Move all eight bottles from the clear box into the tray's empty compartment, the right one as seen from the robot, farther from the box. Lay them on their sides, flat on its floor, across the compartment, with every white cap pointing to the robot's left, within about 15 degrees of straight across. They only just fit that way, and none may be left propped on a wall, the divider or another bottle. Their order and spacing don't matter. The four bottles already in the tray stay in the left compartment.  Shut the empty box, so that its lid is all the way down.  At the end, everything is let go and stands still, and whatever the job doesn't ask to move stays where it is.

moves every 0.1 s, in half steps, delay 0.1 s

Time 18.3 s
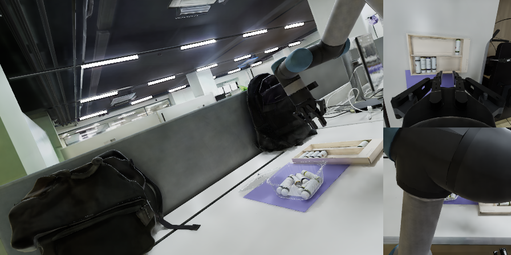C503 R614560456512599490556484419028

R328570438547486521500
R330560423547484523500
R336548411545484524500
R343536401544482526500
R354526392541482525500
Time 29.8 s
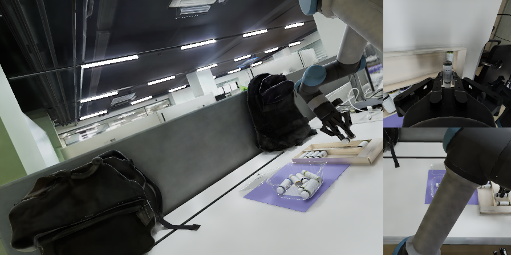C503 R641580455505587452550456426021

R524518515493502512490
R517520510496500507490
R514520507
R511520503
R509520502502500500490
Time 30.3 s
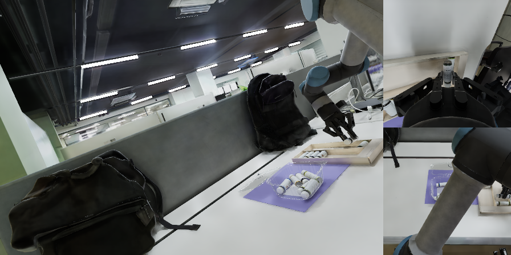C503 R644583457500586449552456427021

R506520500503500495490
R504520499504500493490
R501522496506500490490
R499522494507500488490
R499522494507500488490
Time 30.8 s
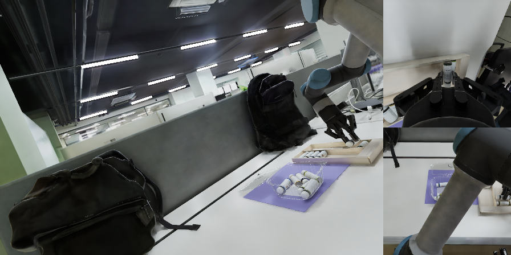C503 R645586457503587451551456426021

R497518495506500490490
R497510497504500493490
R498504499503500497514
R496500499501500498507
R496498499502500500507
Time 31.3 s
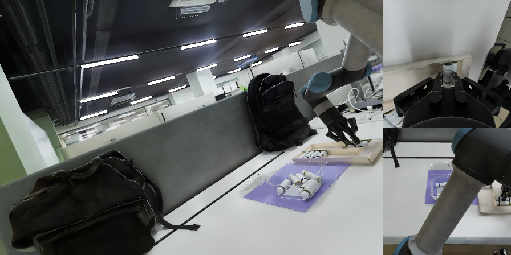C503 R645589457506588453549456425024

R496498499500500500507
R496492501
R497486505
R497472513
R497460521
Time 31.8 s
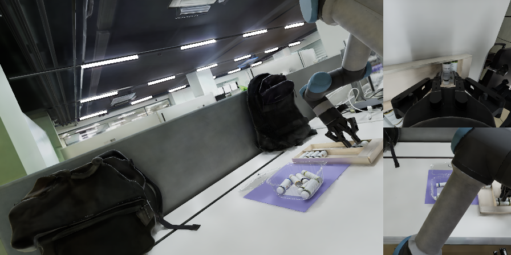C503 R645587457506588453549456425028

R492438518
R488418511
R475404498
R462394487
R466416486
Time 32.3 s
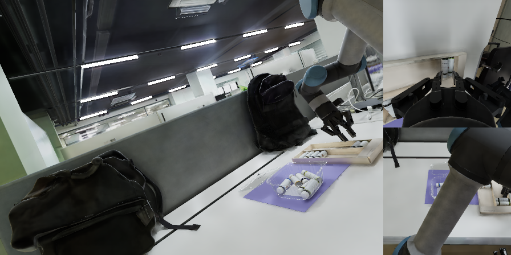C503 R643578458506588452549456425028

R473440490
R484464494
R491482496
R496490499
R498494499
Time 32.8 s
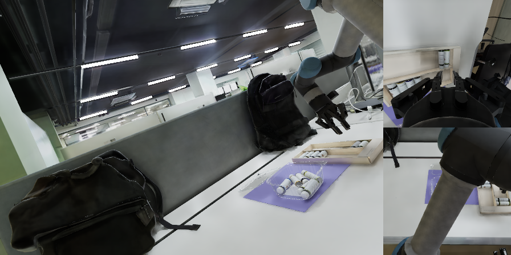C503 R640571456506588453549456425028

hold
hold
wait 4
R494502501502500500500
R476508504508500498500
R450514504514498499500
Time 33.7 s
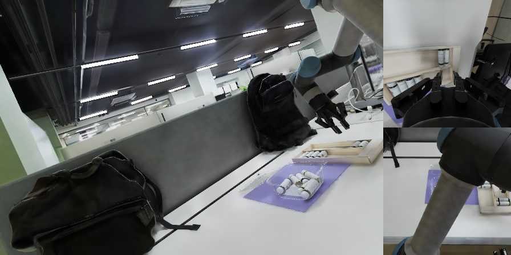C503 R638570456506588454549457424028

R415520505522498499500
R379524501533496498500
R346526495539494500500
R318526488548494502500
R294522475553492507500
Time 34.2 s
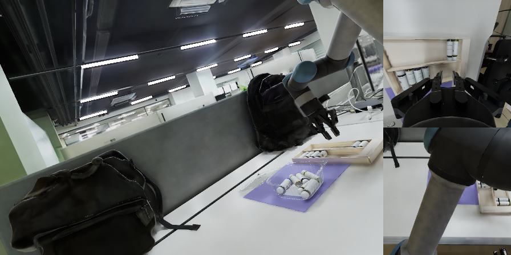C503 R620574456508595469551470419028

R280516460556492511500
R269508442558492517500
R269500426557490521500
R273490410555490523500
R287482397552488526500
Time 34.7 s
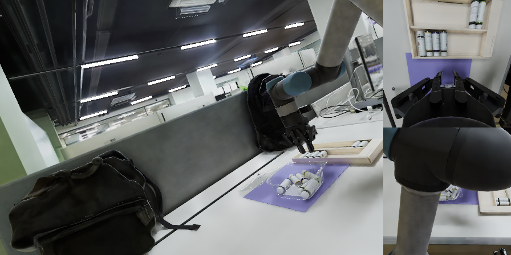C503 R586575448500600498556499417028

R306476390549488529500
R327472386542488529500
R354470392535490526500
R384474407529490524500
R418478428521494517500
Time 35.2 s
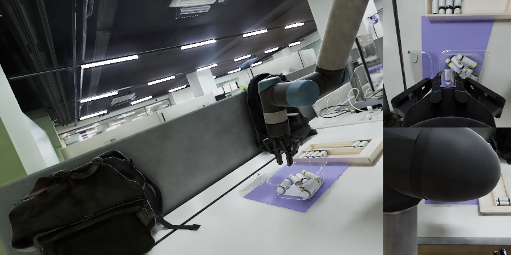C503 R561571433486597519559524422028

R449486453513496511500
R470492472508498506500
R486496485
R492498494
R497500497
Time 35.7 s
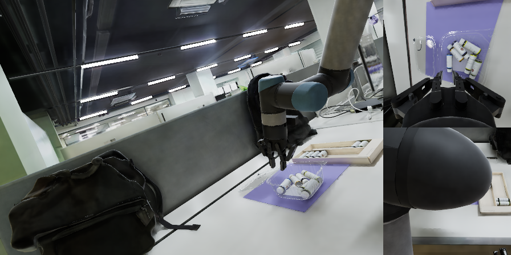C503 R556570428482596523559529424028

hold
hold
hold
hold
hold
R499510502498498500472
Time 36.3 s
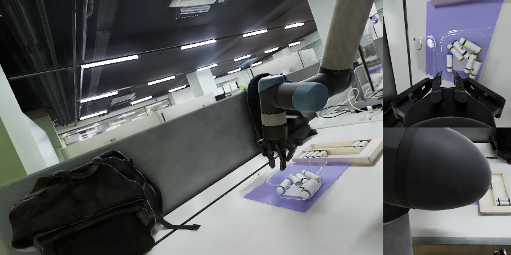C503 R556570428482596524559529424028

R497522505498498500472
R494532508498498500472
R494540510
R493544512500498500488
R493546512
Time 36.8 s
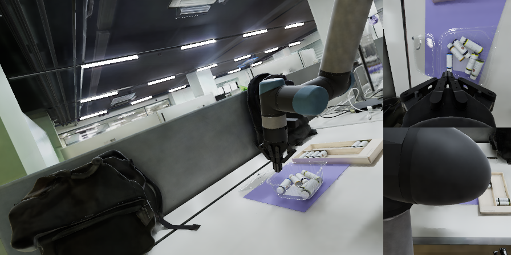C503 R556573428482596523559529425001

R493548512
R491548513
R491550513
R491550513
R491548513
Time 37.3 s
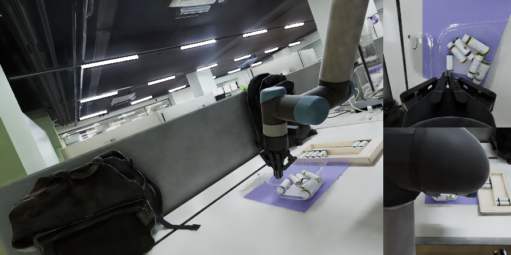C503 R554580430482596523559530425001

R493544512
R494538510
R498532507
R500524502500498500499
R504520499500496500499
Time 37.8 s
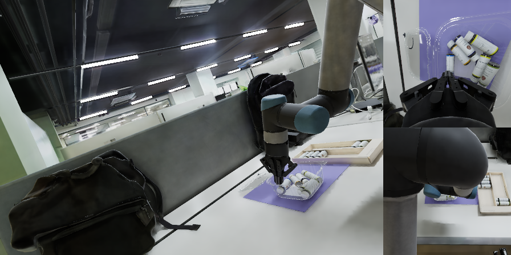C503 R553585431481595523560530425001

R508516492500488498499
R515514484500480498499
R515514484498482499499
R518514481498480499499
R519514479498478499499
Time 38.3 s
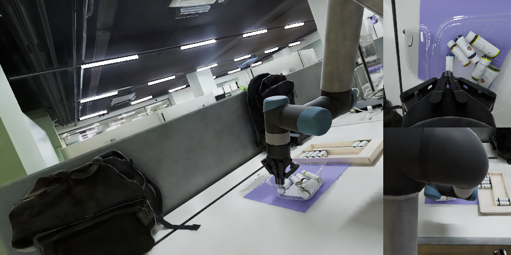C503 R554586430480595523565530430001

R519512479498480499499
R521514478498480499499
R521514478498480499499
R521514478498482499499
R520514481498484499499
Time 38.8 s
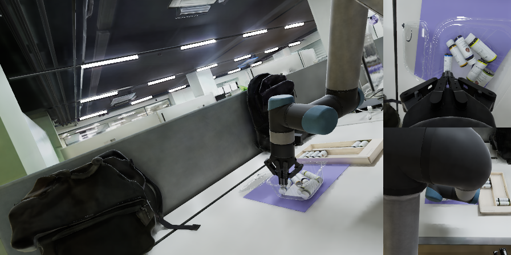C503 R556587427477595521572531438001

R515500484496488499499
R513488486496492499499
R508488492
R505488497
R502492501
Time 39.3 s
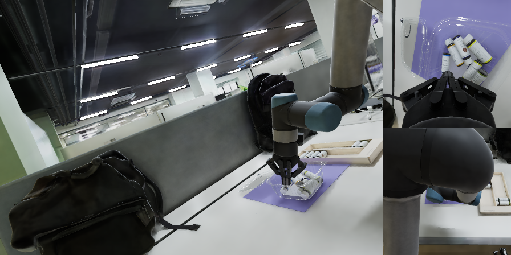C503 R558586426477596518575530441001

R501494506
R498496509
R499496511
R497496511
R496498509
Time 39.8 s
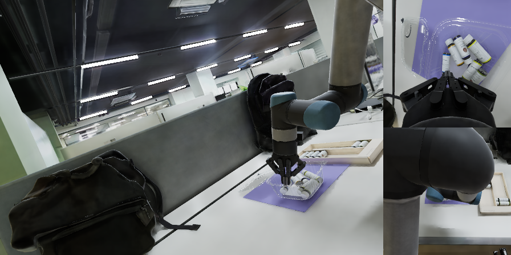C503 R557585426477596518575529441001

R496498509
R498500507500500500526
R499500504500500500526
R499502502500500500526
R500502502500500500526
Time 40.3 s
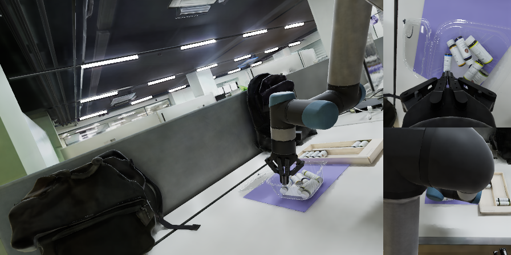C503 R557585427477596518575529441022

R500502502500500500512
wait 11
R503502505503510503500
R507504511506518507500
R507508511506520507500
R505510511506518507500
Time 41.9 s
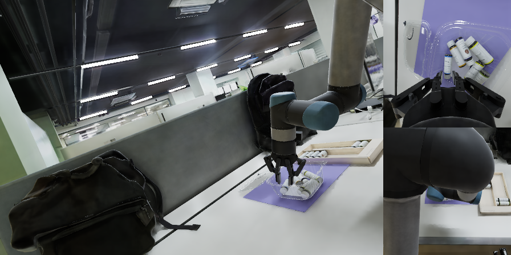C503 R557585428476595521572532439028

R502518508503512505500
R498522507503508503500
R497524505
R497524503
R497520503
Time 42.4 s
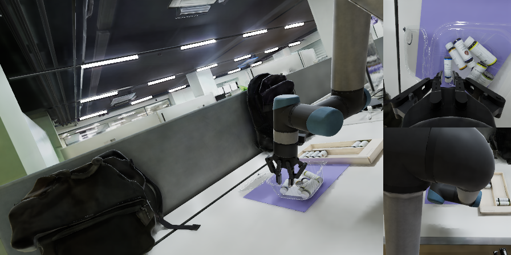C503 R557588429475594524568534436028

R497516503
R497512503
R496508501
R496504501
R496502499
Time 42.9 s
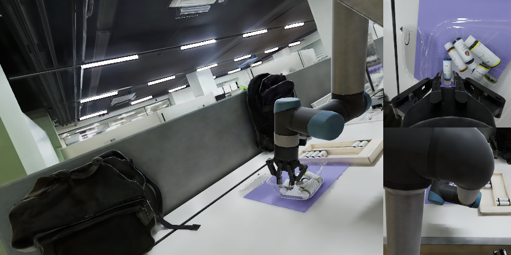C503 R557590430475594524568534435028

hold
hold
R498500499500500500472
R500500500500500500472
R500494500500500500472
R500490500
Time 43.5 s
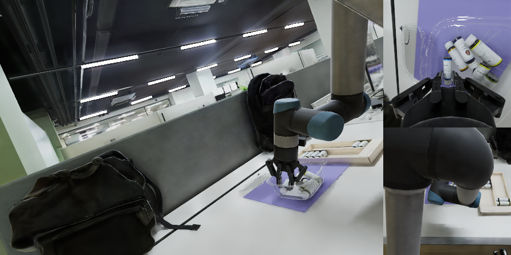C503 R557590430475594524568534435021

R500460500500500500479
R500432500500500500479
R500406502500500500479
R502388501
R509378504
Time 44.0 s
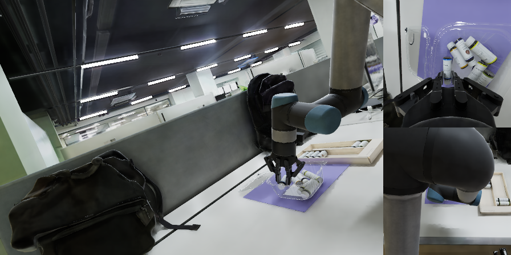C503 R557582430475594523568534435021

R516374506
R516372506
R514372507
R510400506
R507430504
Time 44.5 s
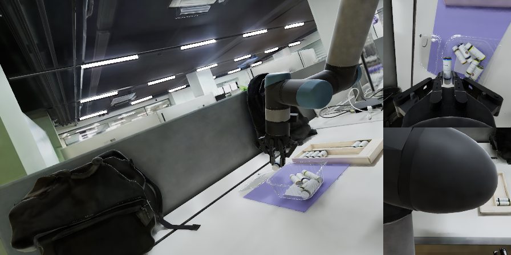C503 R558565430475594523568534435021

R505456503
R505476503
R503484503
R503490503
R502492501
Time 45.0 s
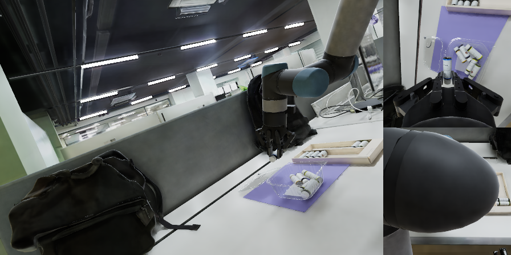C503 R558560430475594523568534435021

R502496501
hold
hold
hold
hold
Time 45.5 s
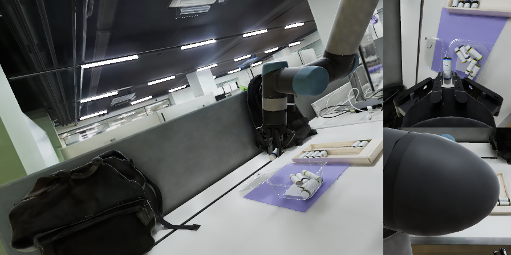C503 R559559431475594524568534435021

hold
R508506506497500497490
R534520529491506490490
R573536560483512482490
R623556595472518470490
R674572619461522460490
R721582632451526452490
R684566602458520463490
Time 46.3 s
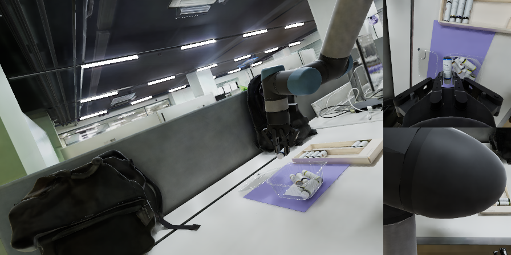C503 R574566443489599513566517427021

R711566596451520461490
R731562584447520460490
R687550563457516469490
R708548555451516469490
R712542542447514470490
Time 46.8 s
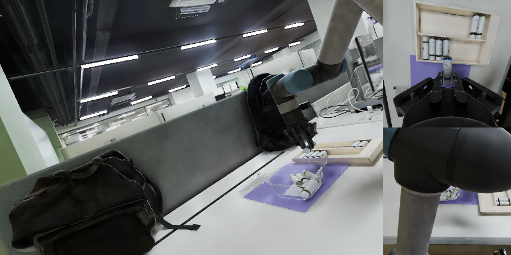C503 R605574456509599489558486420021

R718538532446512472490
R701530522449510476490
R660522514459508484490
R609514506472504488490
R565510502484502494490
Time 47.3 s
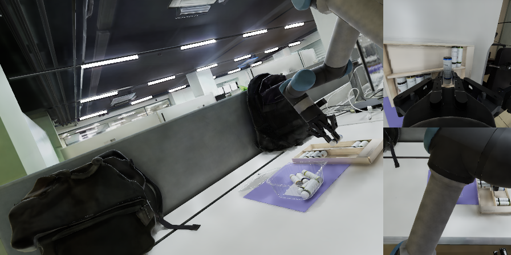C503 R634579461520592465550460423021

R533508500491500496490
R516506500
R508506498
R504504499
R502504500
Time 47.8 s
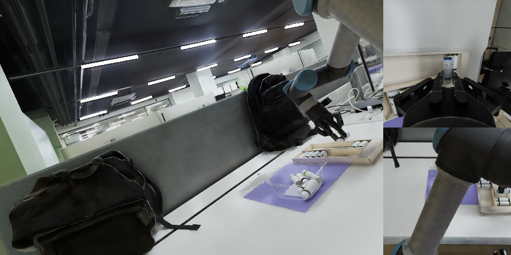C503 R638579461521590462550456425021

hold
hold
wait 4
R500506500496500507490
R504512501492500516490
R504518501491500515490
